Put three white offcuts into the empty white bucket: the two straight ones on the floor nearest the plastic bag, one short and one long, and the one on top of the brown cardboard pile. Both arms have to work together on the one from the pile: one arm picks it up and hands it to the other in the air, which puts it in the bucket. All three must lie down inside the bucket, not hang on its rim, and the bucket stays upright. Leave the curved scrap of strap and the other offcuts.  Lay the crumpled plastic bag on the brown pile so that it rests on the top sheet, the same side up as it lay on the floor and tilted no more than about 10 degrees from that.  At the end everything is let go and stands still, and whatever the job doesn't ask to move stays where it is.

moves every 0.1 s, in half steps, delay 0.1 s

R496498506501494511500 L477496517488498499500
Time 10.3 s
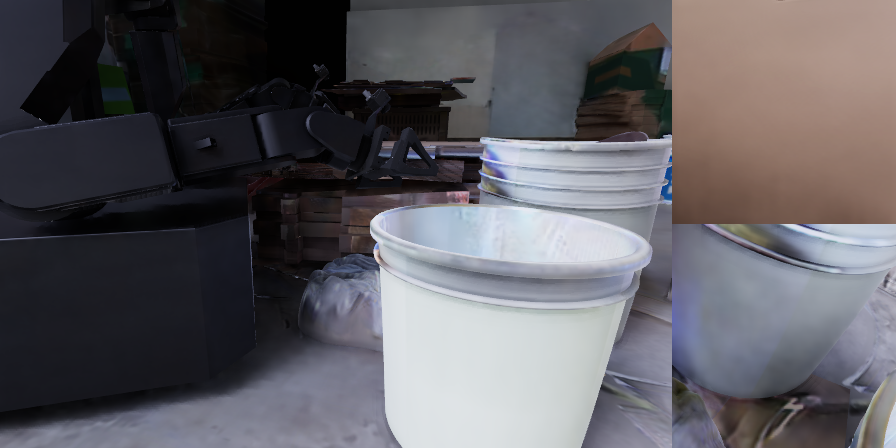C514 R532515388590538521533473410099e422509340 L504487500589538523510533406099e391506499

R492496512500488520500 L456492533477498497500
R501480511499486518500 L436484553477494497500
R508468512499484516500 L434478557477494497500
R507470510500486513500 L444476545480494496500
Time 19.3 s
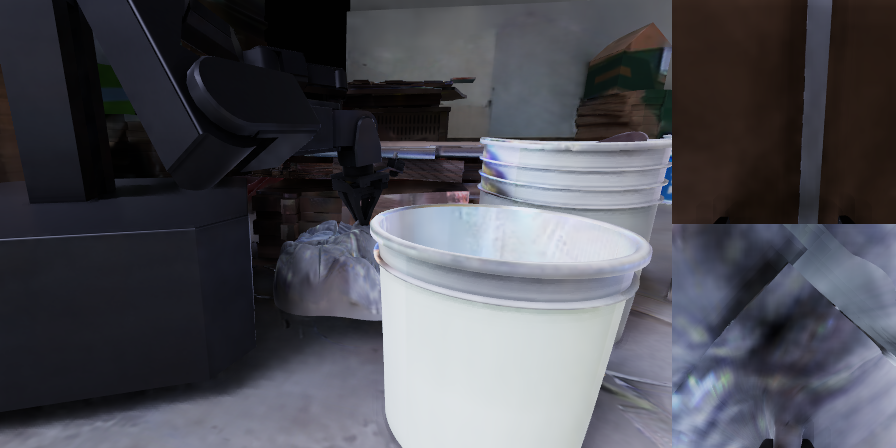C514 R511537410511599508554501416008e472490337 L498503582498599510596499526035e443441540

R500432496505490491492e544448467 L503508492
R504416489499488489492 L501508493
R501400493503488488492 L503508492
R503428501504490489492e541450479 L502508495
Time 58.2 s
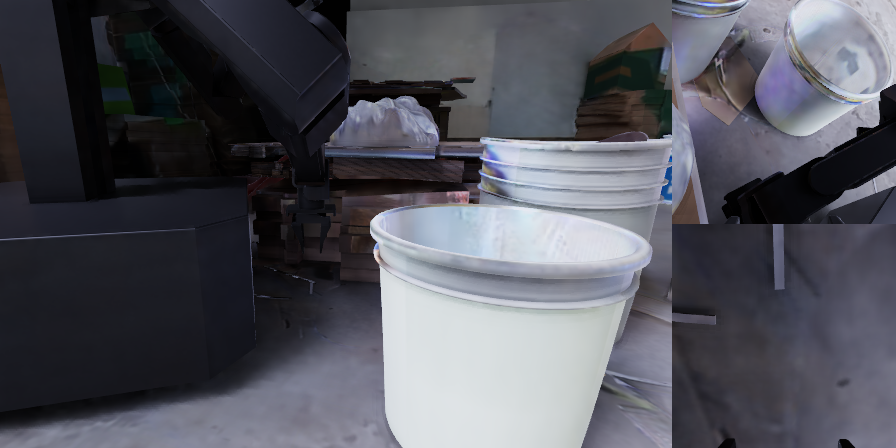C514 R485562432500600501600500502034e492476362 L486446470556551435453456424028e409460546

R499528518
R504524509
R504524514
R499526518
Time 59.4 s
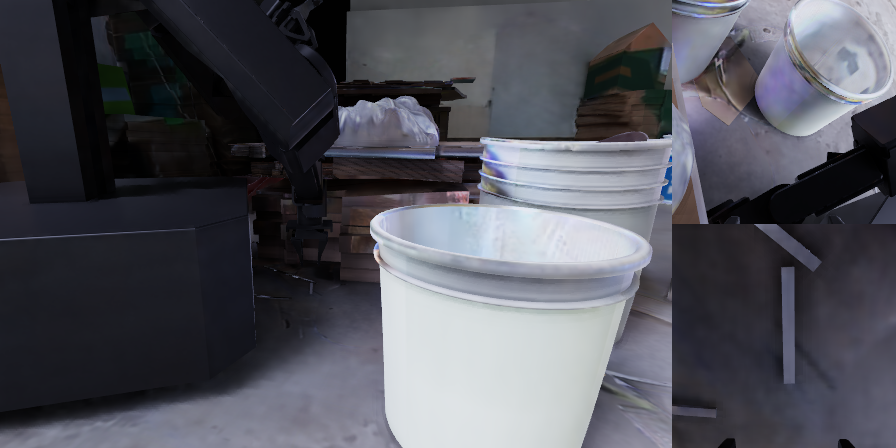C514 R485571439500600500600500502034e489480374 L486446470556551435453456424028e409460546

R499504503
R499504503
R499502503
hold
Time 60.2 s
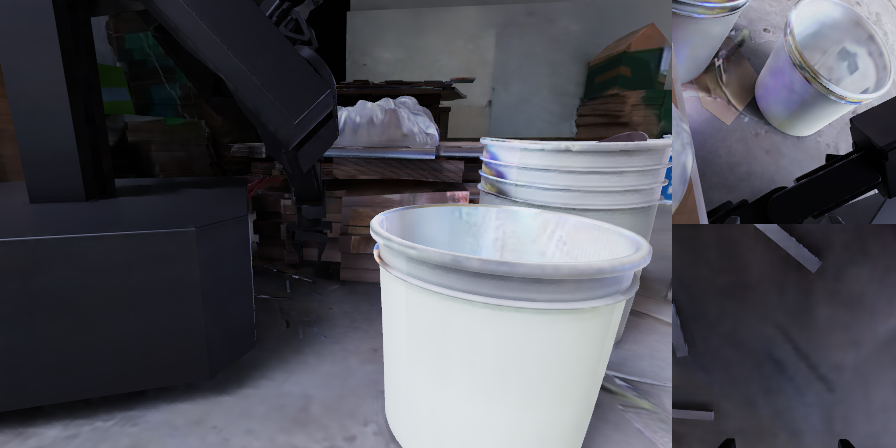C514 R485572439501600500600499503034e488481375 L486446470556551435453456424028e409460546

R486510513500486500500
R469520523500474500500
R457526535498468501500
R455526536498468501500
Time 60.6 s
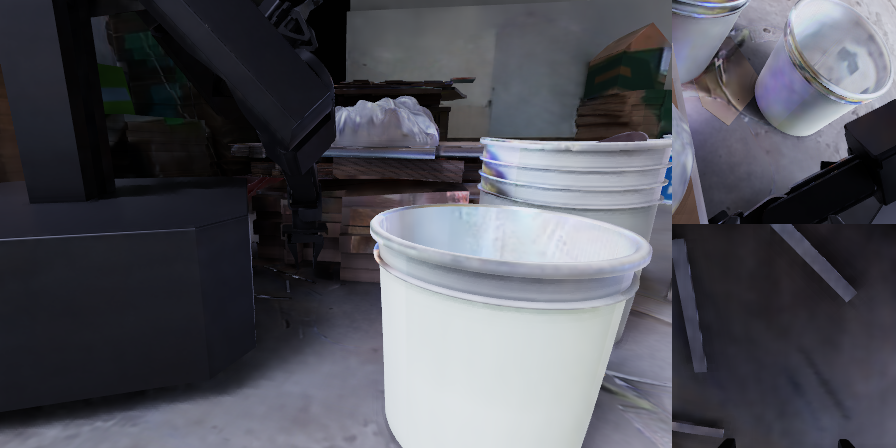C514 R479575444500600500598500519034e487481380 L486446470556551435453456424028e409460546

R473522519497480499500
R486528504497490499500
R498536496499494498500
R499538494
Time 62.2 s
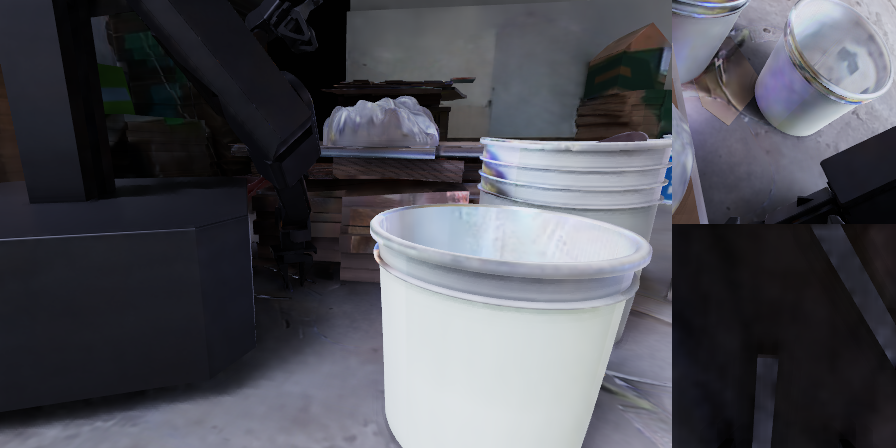C514 R474588447500600499594500533034e480485392 L486446470556551435453456424028e409460546

R502506499
R503506501
R503506501
R503506501
R503506501
R503506501
R503506501
R503506501
R503506501
R503506501
R503506501
R503506501
R503504501
R503504501500502500494
R503504501500502500494
R500504500500502500488
R497504499500502500488
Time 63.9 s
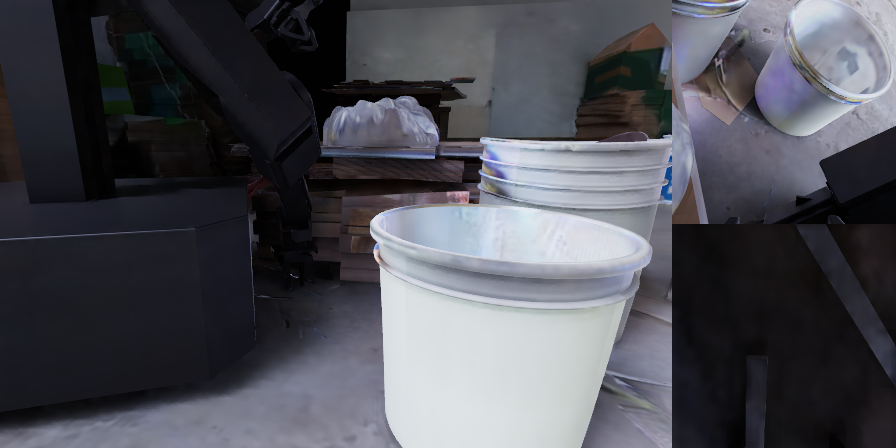C514 R475588447501600499595500532025e480485392 L486446470556551435453456424028e409460546

R495504498500502500488
R496504495500502500489
R496504495501500502491
R496504495501500502494
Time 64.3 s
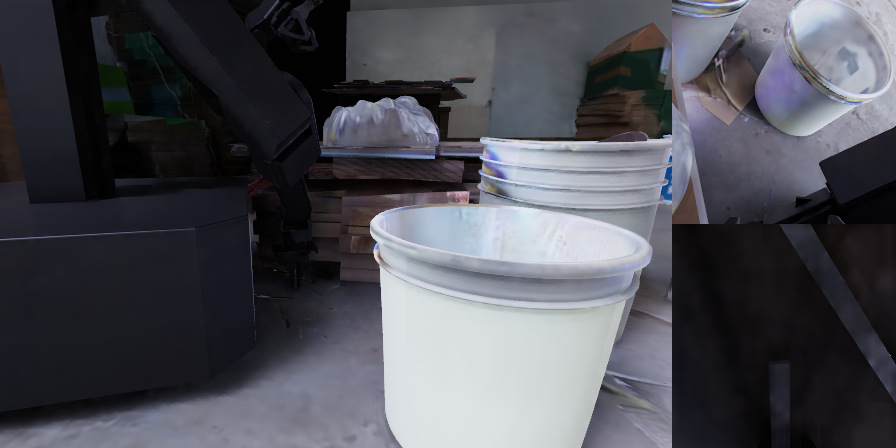C514 R475588448501600500595499532005e479485392 L486446470556551435453456424028e409460546

R496502495498500501495
R496504495
R498504495
R497478488498500501504
R499454483
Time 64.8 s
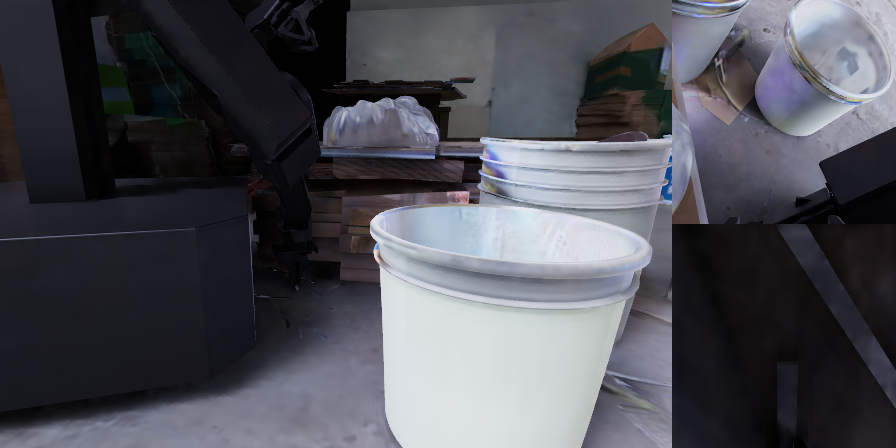C514 R475587447502600497595499532004e480485390 L486446470556551435453456424028e409460546

R500430476
R514416474506502499500
R525402458508502499500
R524396443508500499500
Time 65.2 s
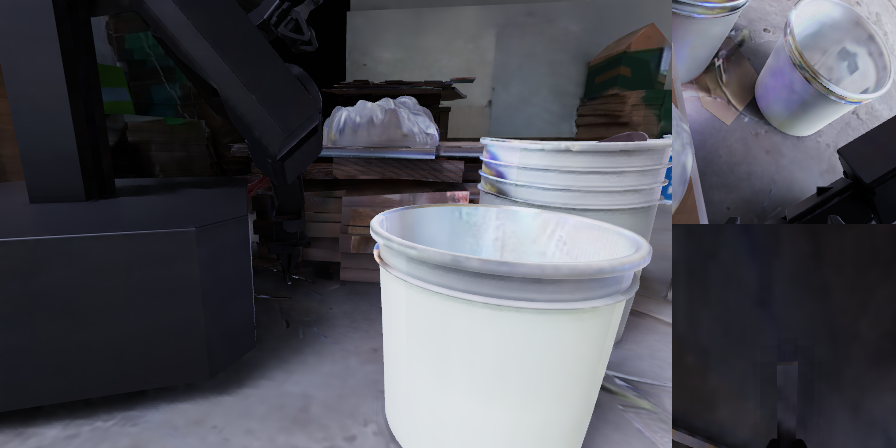C514 R472577438500600496595502532004e485483376 L486446470556551435453456424028e409460546

R520396427506500499500e534464377
R517396426505500498500e526462378
R523394435507502497500
R529394434507502497500
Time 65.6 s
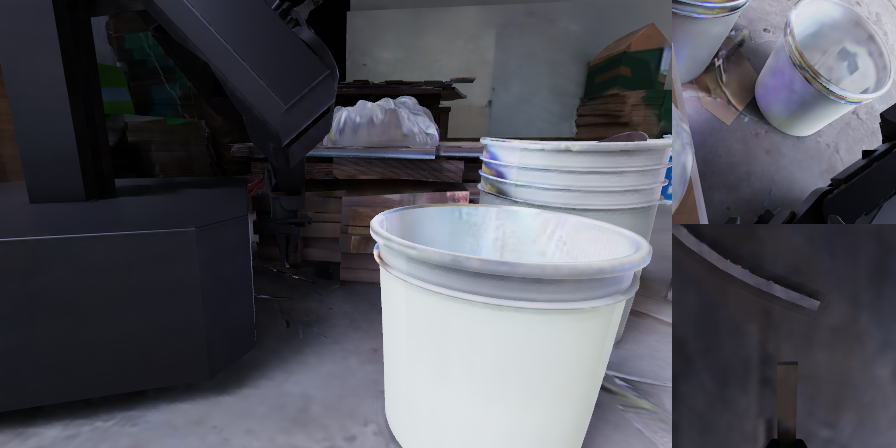C514 R471561421498600495595503532004e490477355 L486446470556551435453456424028e409460546

R553390438508506494500
R563392436505508491500
R567396439503510492500
R570398442505510491500
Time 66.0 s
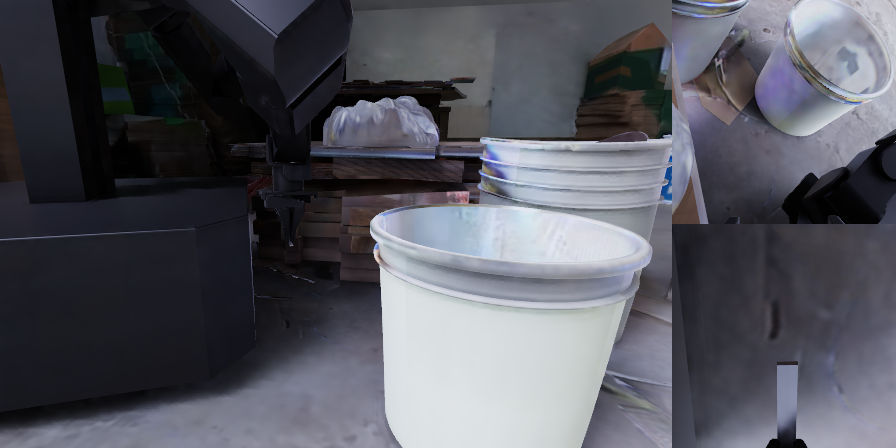C514 R478545407499600496596502527004e492466337 L486446470556551435453456424028e409460546

R581400441504512489500
R583402440501514488500
R586408439501512488500e505404434
R586412437502512490500e500402436
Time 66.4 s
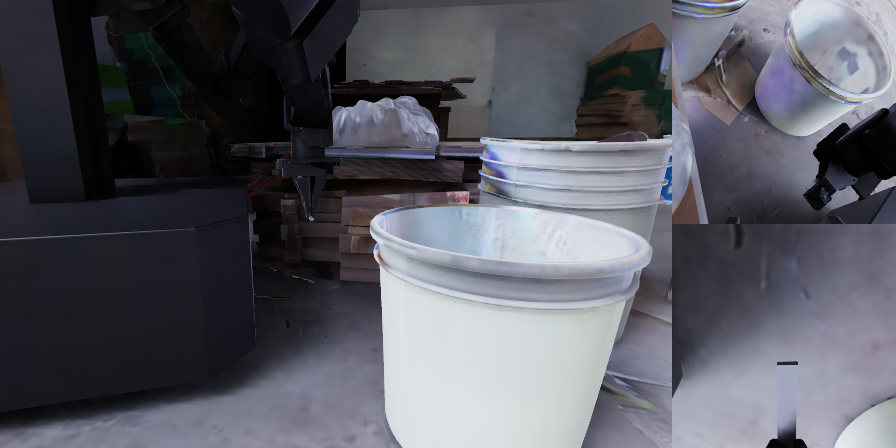C514 R491530394501600496598499519004e492453323 L486446470556551435453456424028e409460546

R580428435499510489500
R566446442500510491500
R559454451501510493500
R550460470503508492500
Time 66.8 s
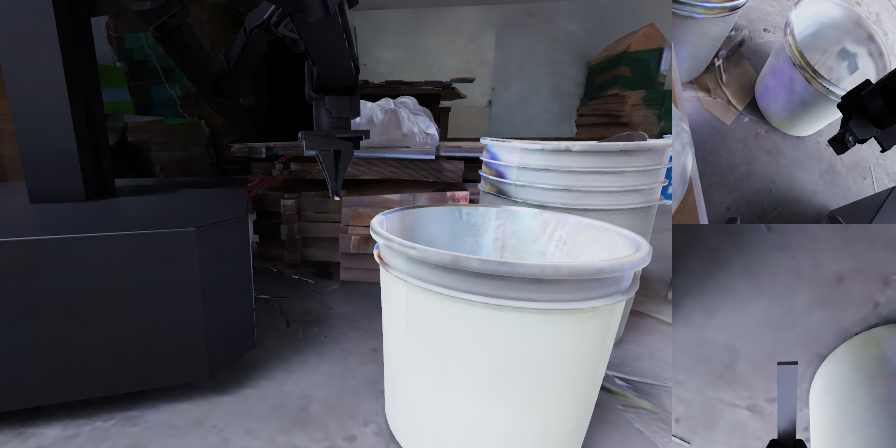C514 R500521383503600495599497515004e491441314 L486446470556551435453456424028e409460546

R559460465502508490500
R559462456501508493500e490454474
R575458442500512491500e486448469
R559464456499510492500
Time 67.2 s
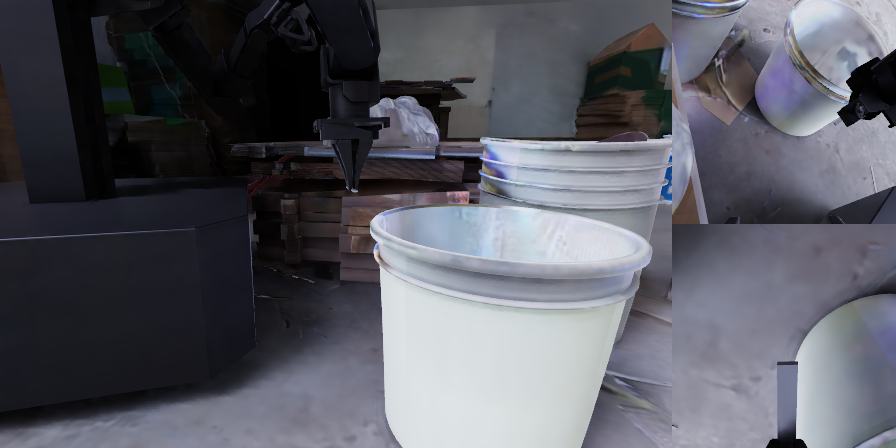C514 R509517375506600496599495512004e488436310 L486446470556551435453456424028e409460546

R549476458499508494500
R552476454500506496500
R571470435499512492500
R561470450499512489500
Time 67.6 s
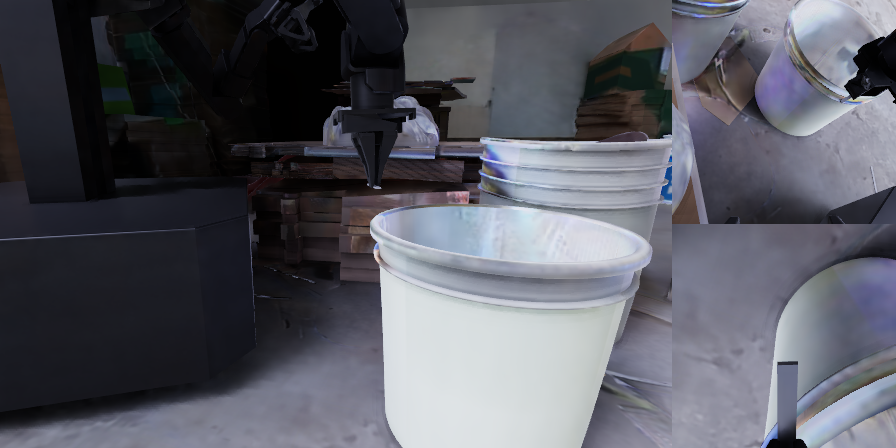C514 R515516367505600495599495510004e486432307 L486446470556551435453456424028e409460546

R554474455500508491500
R559474456501504493500
R577470437498512490500
R561470450499512489500
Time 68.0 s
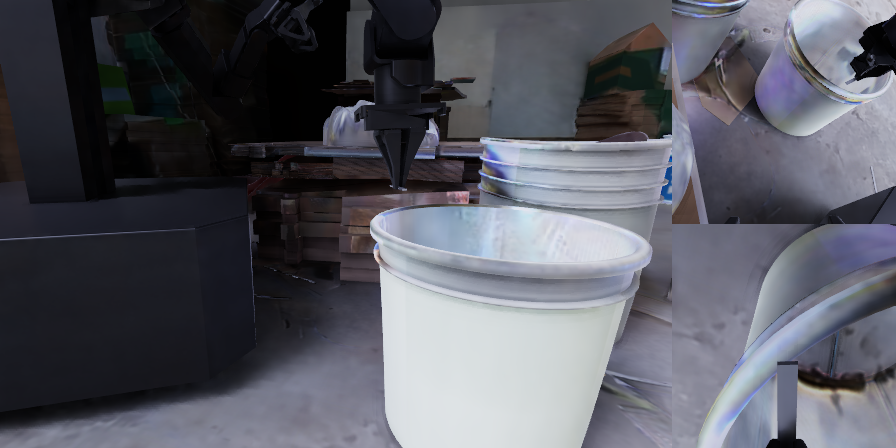C514 R522515358505600494600495507004e485429304 L486446470556551435453456424028e409460546

R558470454499510489500
R558470454500506491500
R567468450500508491500
R560468453500510491500
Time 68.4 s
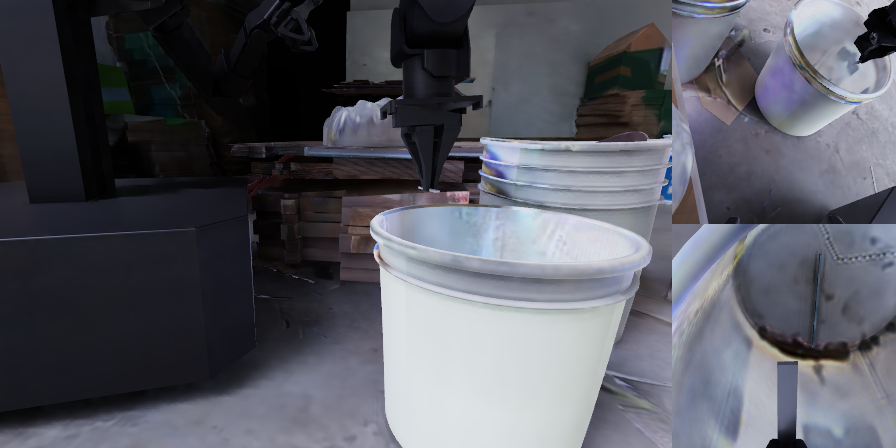C514 R529515350506600494600494505004e484428303 L486446470556551435453456424028e409460546

R544470471500508491500
R538470478500506491500
R537470481502504490500
R538470478502504490500e492496493
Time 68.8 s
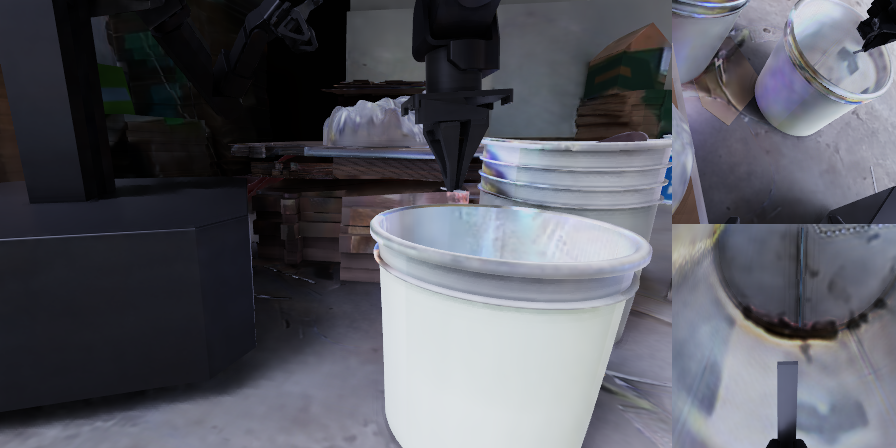C514 R533514345507599493600493502004e484427303 L486446470556551435453456424028e409460546

R535470480500504491500
R529476482501506493500
R518490481
R518488481
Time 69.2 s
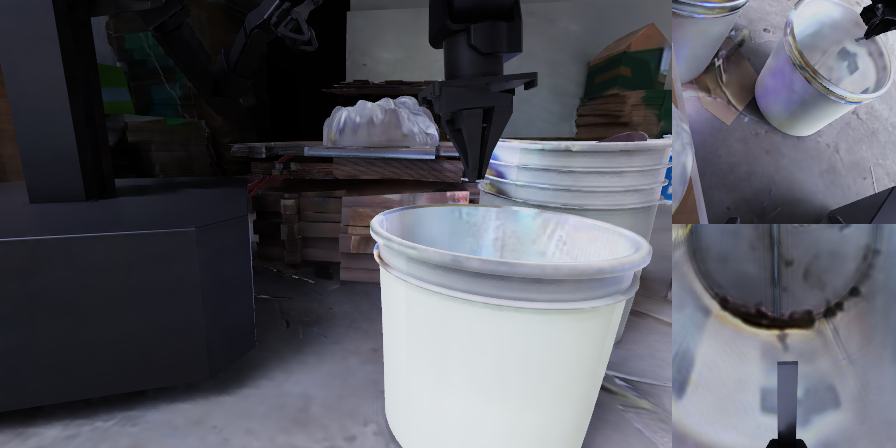C514 R537511342509599493600491502004e483426303 L486446470556551435453456424028e409460546

R519488485
R518486487
R516484493
R513484499
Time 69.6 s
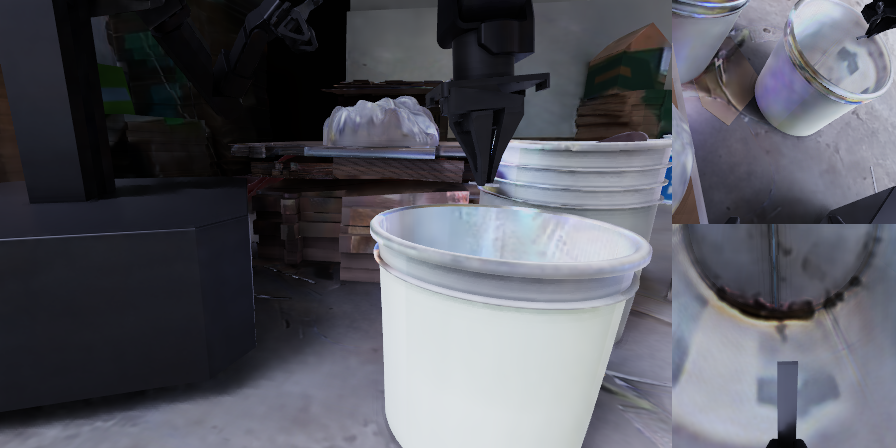C514 R538512340509599493600491501004e483426303 L486446470556551435453456424028e409460546

R512484501
R512484501
R512484501
R510486502
R510486502
R509488500
R506492499
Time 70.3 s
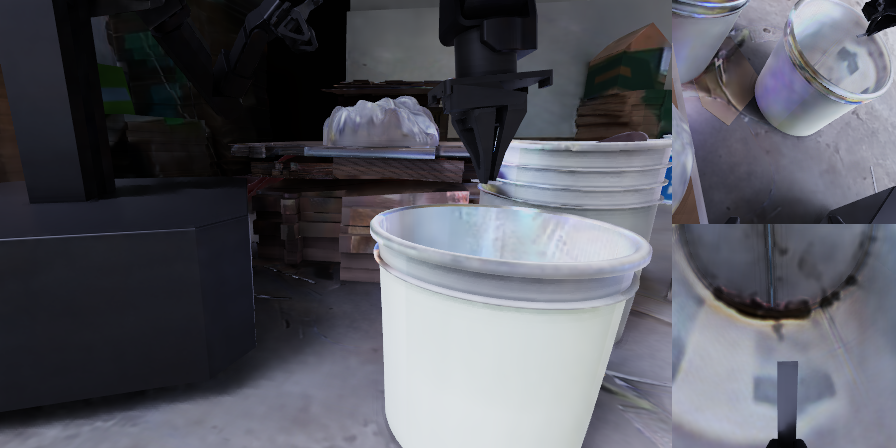C514 R539511340510599493599490501004e483426303 L486446470556551435453456424028e409460546

R501496497
hold
hold
hold
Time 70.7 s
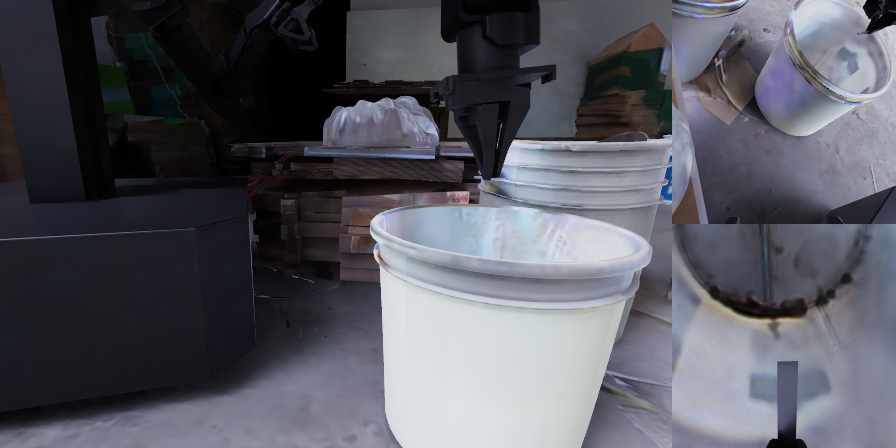C514 R539510340510599493599490500004e483426303 L486446470556551435453456424028e409460546

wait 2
R503530501
R502560499
R494556501
R482574504499500507500
